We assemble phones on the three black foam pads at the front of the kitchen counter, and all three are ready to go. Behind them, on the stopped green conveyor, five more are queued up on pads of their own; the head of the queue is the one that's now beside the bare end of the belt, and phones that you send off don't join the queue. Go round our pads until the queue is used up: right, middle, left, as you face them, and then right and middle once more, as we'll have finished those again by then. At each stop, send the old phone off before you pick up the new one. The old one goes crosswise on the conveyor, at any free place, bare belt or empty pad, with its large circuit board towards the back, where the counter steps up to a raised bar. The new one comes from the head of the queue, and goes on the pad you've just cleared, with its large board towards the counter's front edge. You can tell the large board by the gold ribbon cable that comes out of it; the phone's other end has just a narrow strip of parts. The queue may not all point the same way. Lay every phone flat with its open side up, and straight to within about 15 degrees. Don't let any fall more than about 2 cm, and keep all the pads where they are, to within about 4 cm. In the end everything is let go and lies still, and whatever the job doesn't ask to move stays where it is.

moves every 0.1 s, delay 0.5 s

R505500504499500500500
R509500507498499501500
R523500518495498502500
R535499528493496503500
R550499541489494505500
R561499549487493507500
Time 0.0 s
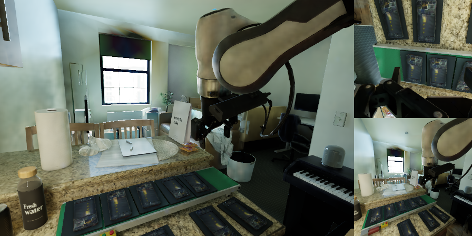C512 R527543378515593533413529459089e604448279

R567499554486493507500
R568500556485493508500
R563501554485493507500
R558500554485493506500
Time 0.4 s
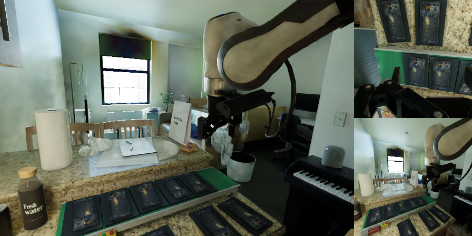C512 R534544383514595528413525457089e605448281

R545502545487494505500
R535504537488495504500
R520516524491497502500
R509526514494497501500
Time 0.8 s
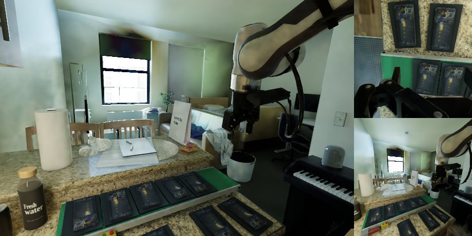C512 R555544398506599515414513450089e606446287

R502545507496498501500
R498560506498498501500
R499582504
R500598503
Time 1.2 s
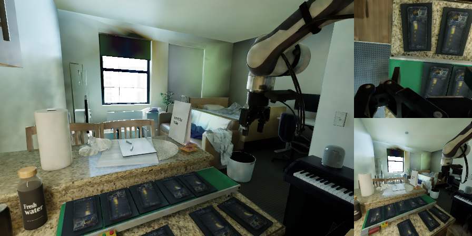C512 R571546411501600505416503446089e605443298

R501606503
R501608503
R501602504
R500596505
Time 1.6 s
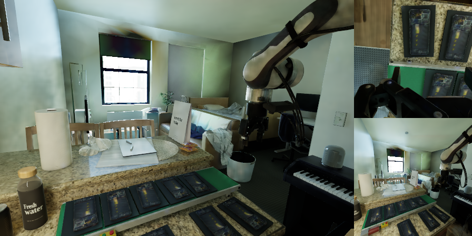C512 R572558413501600501417502445089e601441309

R499586506
R497578508
R497567511
R499559512
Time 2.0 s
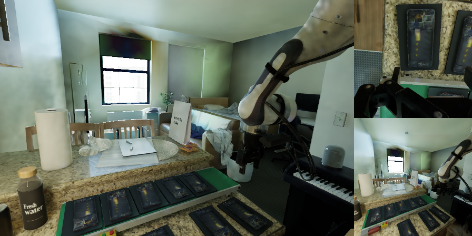C512 R572592412500600500417500445089e591444332

R500549512
R499541511
R499530511
R498522510
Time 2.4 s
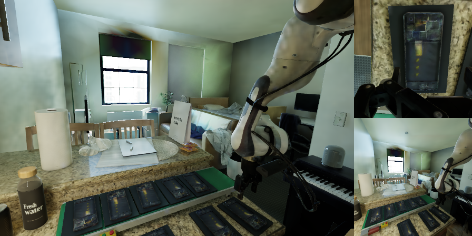C512 R572613411501600500417500445089e583452351

R498514509
R498509508
R498504508
R498502508
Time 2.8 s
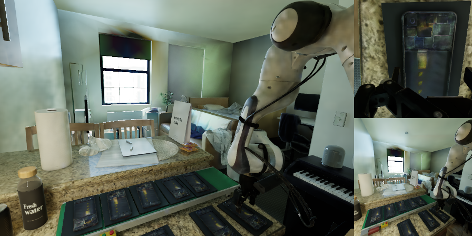C512 R573628411501600499417501444089e580462365

R499500507
R499500507
R499500506
R499500506
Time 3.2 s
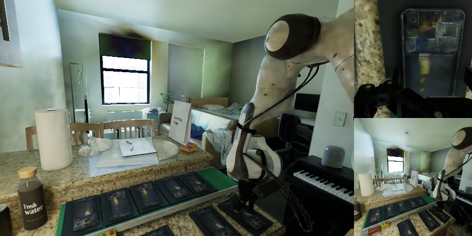C512 R572633412501600499417500444089e579466369

R500500505
R500500503
hold
hold
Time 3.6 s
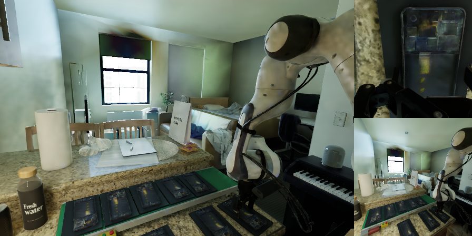C512 R572633412501600499417500444089e579467370

hold
hold
hold
hold
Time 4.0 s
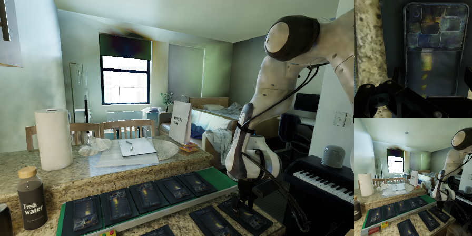C512 R572633413500600500417500444089e580467370

R500500500500500500473
R500500500500500500473
R500500500500500500476
R500499500500500500485
R500491500500500500487
R500483500500500500487
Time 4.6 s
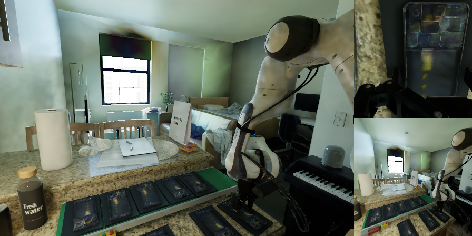C512 R572633413500600500417500444088e580467370

R500461500500501500487
R501439500
R500430500499507500490
R498428498498513500490
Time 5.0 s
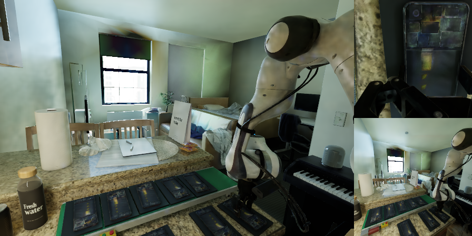C512 R572633414500600500417500444076e580466370

R494446501498526500490
R491465505498537500490
R489481512498550500490
R487492520497559500490
R485495528497564500490
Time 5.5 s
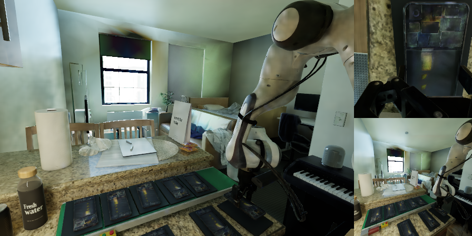C512 R572622418500600502416500446076e580460363

R484498534497566500490
R484501537497567499490
R485502538497568499490
R485503538497568499490
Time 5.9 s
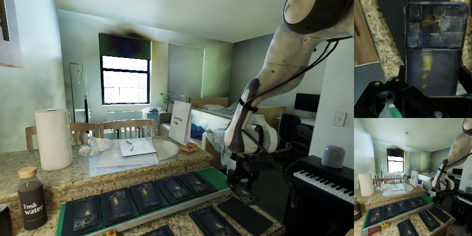C512 R570611422499600502402499481076e579454354

R485503538497568499490
R486502539497568499490
R486502539497568499490
R486501539497568499490
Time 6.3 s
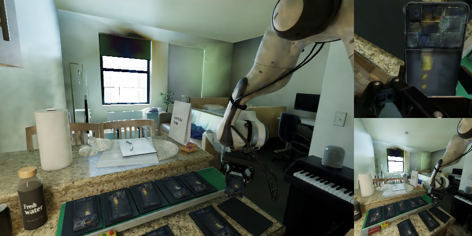C512 R565610431499600502411498545076e574457356

R485501539497568499490
R485501540497568499490
R485500540497568499490
R486500539497565498490
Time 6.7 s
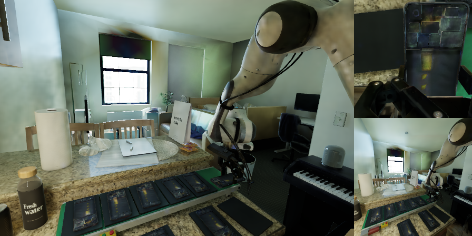C512 R561610442499600502460498591076e566463359

R486500537497562498490
R488503531498551498490
R490505525498542498490
R494512516498528498490
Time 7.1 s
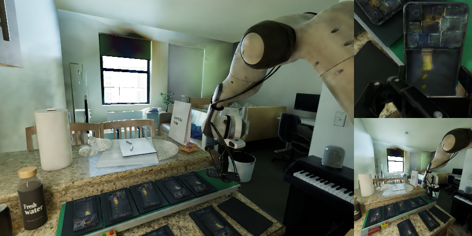C512 R557611454498600502527499596076e559470362

R497518509498519498490
R498520505498511498490
R499519503498507499490
R498514503498505499490
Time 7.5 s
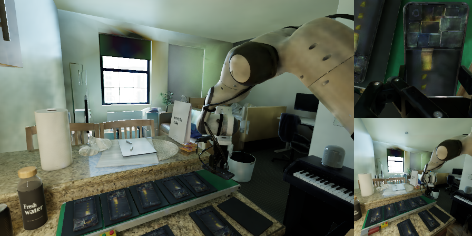C512 R553612464498600502575500566076e554478366

R498509503499504500490
R497505504499503500490
R497502504499503500490
R497501504499503501490
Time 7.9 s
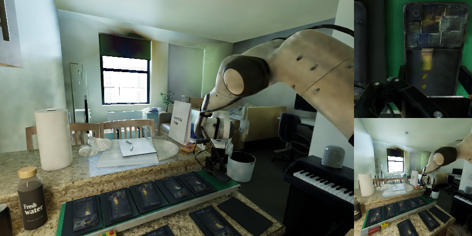C512 R552618466500600501585500552076e551484368

R497501504499503501490
R498500503500503501490
R498499503500503501490
R498499503500503500490
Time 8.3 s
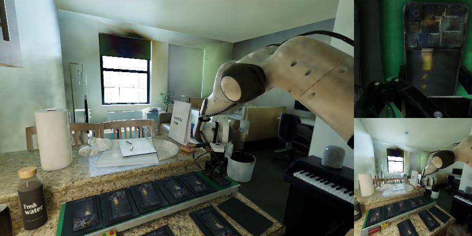C512 R552622466501600500586499551076e550488370

R498499503500503500490
R498499503500503500490
R498499503500503500490
R498499503
R499499502
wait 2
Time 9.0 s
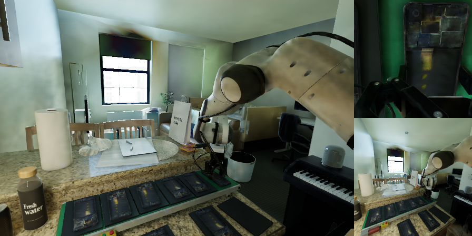C512 R552623466500600500586500551076e550488370

R501499498
R501499498
R501499498
R501499498
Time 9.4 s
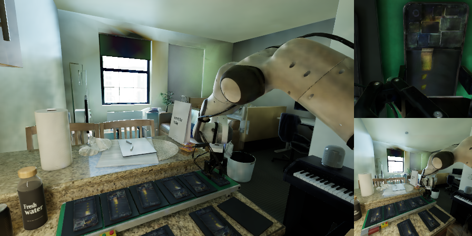C512 R551623467500600501587500549076e550489370

R501499498
R501499498
R501499498499500500514
R501499498499500500513
R501490498499500500513
R501480499499500500506
R499467498500497501500
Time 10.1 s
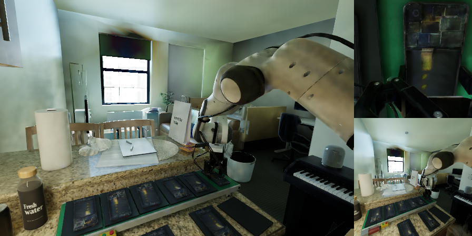C512 R551623467500600501587499549076e550489371

R498457497500494501500
R493463493500483501500
R490474487499472501500
R485487481499455501500
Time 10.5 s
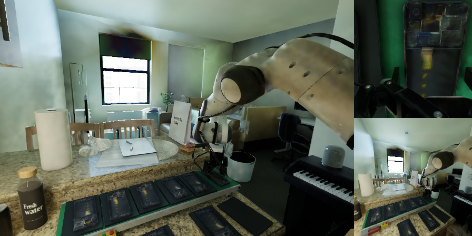C512 R552622467501600500587499549089e551488370

R481496477499443501500
R478499476499435501500
R477498479500431502500
R478496481501429502500
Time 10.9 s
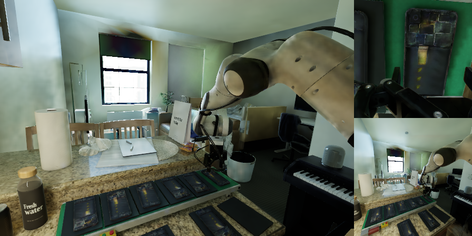C512 R551613469501600501583499556089e552484369

R479495481501428503500
R479495481501428503500
R479496480501428503500
R479496480501427503500
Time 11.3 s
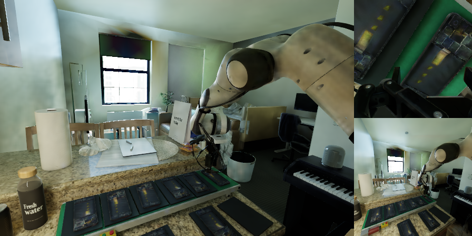C512 R545612465502600498541501591089e554480368

R479497480501427502500
R479497479500427502500
R479498479500427502500
R479498480500429502500
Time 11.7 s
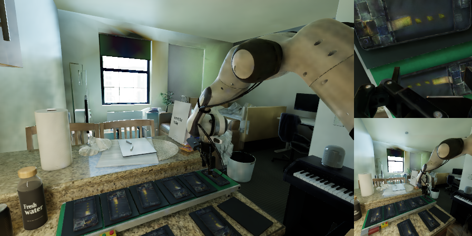C512 R538612461502600499471502596089e557477367

R480499480501430502500
R483501482501438502500
R486504483501446502500
R491512486501462502500
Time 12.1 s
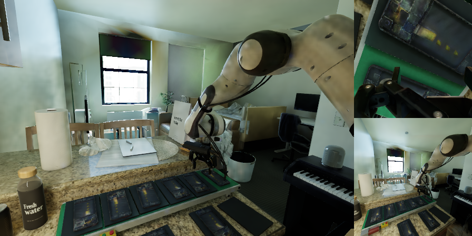C512 R531611457502600499414502551089e561475368

R495519488501474502500
R498524491501484501500
R499528493501490501500
R498527495501494501500
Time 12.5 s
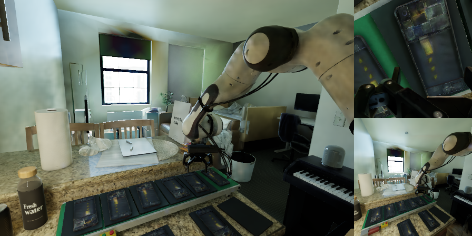C512 R524611454501600499401501487089e564474369

R498524496501496501500
R497519498501496502500
R497515499502496502500
R496511500502496502500
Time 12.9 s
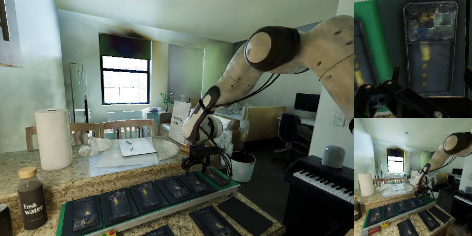C512 R523614451501600499407501464089e565474370

R497509500501497501500
R497508499501497501500
R497507499501497501500
R497507499501497501500
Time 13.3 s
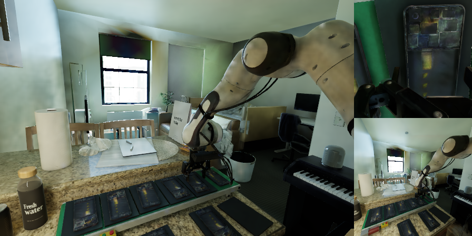C512 R523619450501600499407501462089e564477372

R497507499501497501500
R498506499
R499503499
hold
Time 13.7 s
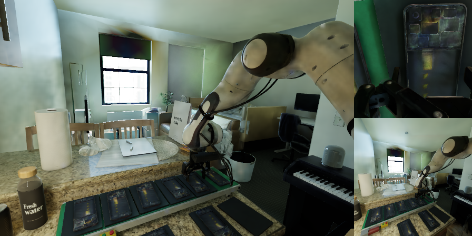C512 R523620450501600499408501462089e564477372

hold
R499498499
R499498499
R500498499
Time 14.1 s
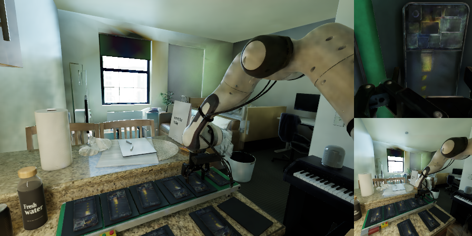C512 R523622450500600500409500459089e564478373

R500498499
R500498499
R500498499
R500498499
R500498499
R500498499500501500474
R500499499500500500474
R500498499500500500476
R500498498500500500485
R501491498500500500487
R501482498500500500487
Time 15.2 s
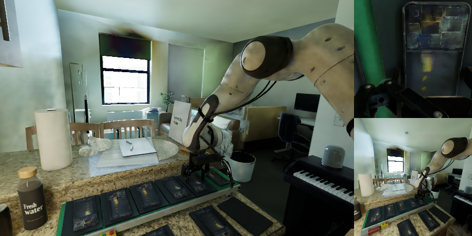C512 R522622451500600500409500459088e564478373

R505470495500500500487
R510461491
R525467479498498499490
R540477468498497499490
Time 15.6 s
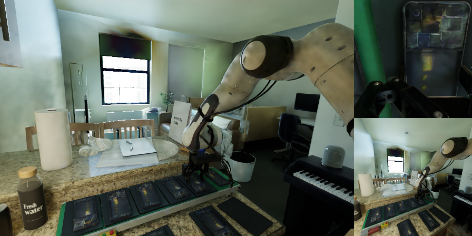C512 R522621451500600500409500459076e564478373

R560487455498496499490
R572493446498495499490
R579495440499494500490
R581493437500493500490
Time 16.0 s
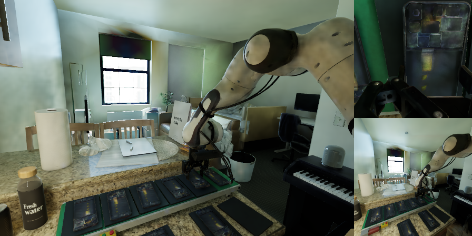C512 R522615451499600502409500459076e565474370

R578491437501493501490
R574490438501493501490
R561491447501494501490
R550493456501495501490
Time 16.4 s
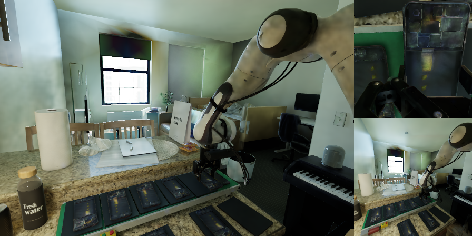C512 R537612441500600500410500456076e572465365

R531506471501496501490
R517519483502497501490
R505533493
R499545499
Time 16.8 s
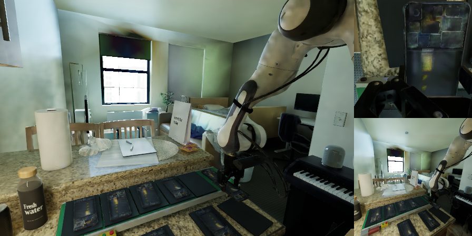C512 R561613424501600499413500450076e581457359

R498548503
R497547506
R496538509
R496530511
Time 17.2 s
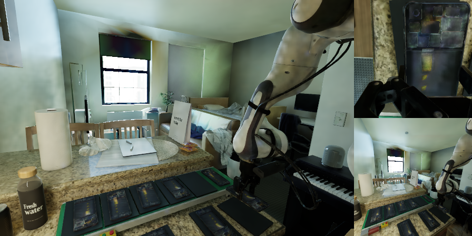C512 R573615414501600499415500448076e586455356

R496521512
R496515511
R497510511
R497507510
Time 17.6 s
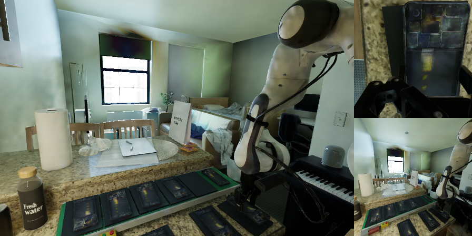C512 R573626411500600500415500448076e584461365

R497506509
R497505508
R497505508
R498505507
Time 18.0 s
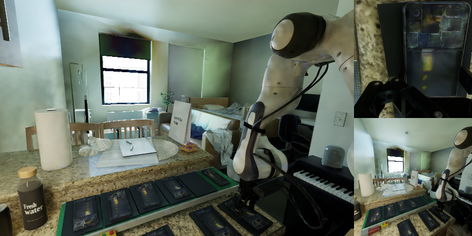C512 R573632412500600499414500448076e583465369

R498504505
R499503503
hold
hold
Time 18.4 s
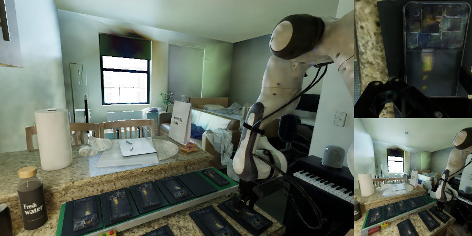C512 R573632412500600500415500448076e583466370

R501498499
R501498499
R501498499
R501498499
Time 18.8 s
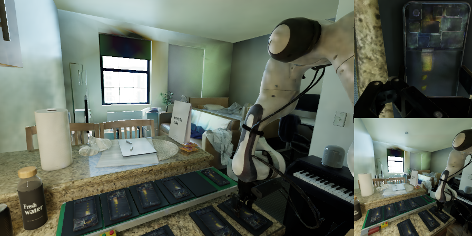C512 R572633414500600500416500446076e583468371

R501498499
R501498499
R501498499
R500498499
R500498499
R500498499
R500498499500500500514
R500498499500500500513
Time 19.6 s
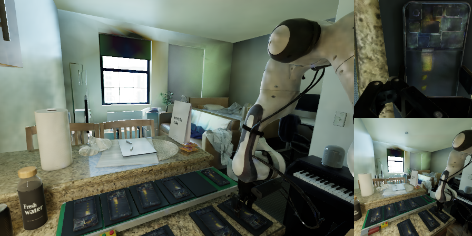C512 R572634414500600500415500447076e583468372

R500490499500500500513
R500483498499500500506
R497472495
R494464492
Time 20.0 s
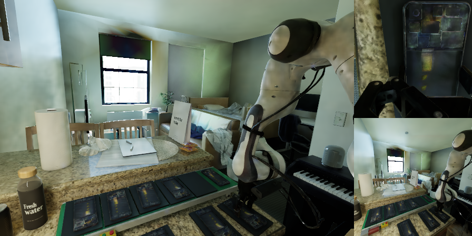C512 R572634414500600500415500447076e583468372

R481469484
R468478477498501500500
R449488466498502500500
R434496459497503499500
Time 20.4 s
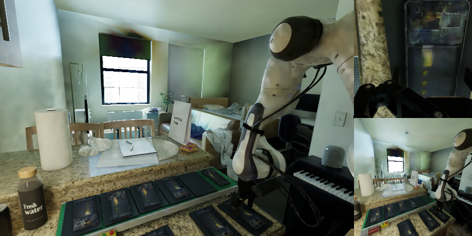C512 R572631415500600502415501447089e583466370

R429499457497504499500
R430500459498504499500
R446504467498504499500
R460508475499504499500
